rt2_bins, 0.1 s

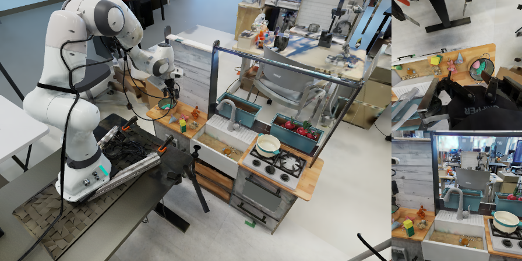R 583 91 337, 0 0 -100, 15 99 0, 84. Camera -171 -677 1152, 56 42 -71, 60 -80 0

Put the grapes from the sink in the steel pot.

0 128 128 128 128 128 128 1
